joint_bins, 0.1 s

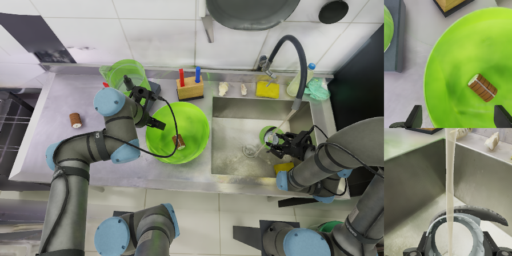R joints -94 -127 -148 44 130 -36, 432 -299 269, 55 61 -58, 73 -68 -2, 59. L joints -71 -68 -130 -61 76 36, 405 230 448, 26 -19 -95, -34 -93 10, 82. Camera 62 56 1223, 39 2 -92, 6 -100 0

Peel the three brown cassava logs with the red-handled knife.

126 128 129 125 132 123 57 131 129 116 138 118 157 240
